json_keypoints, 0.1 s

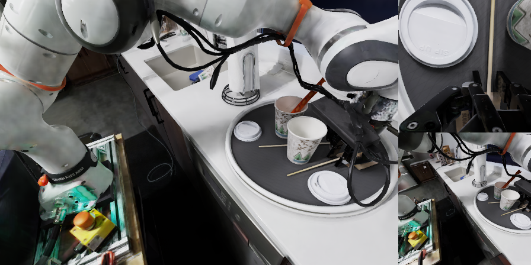R 663 -314 42, -8 7 -99, 17 98 6, 26. Camera 263 -500 490, 19 71 -67, 91 -38 -15
{"arm": {"points": [672.4, -322.8, 161.4, 658.9, -336.5, 40.8, 666.6, -291.1, 43.6]}}

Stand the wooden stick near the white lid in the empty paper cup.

{"arm": {"points": [671.0, -319.7, 156.4, 659.9, -333.4, 35.4, 667.6, -287.3, 38.6]}}
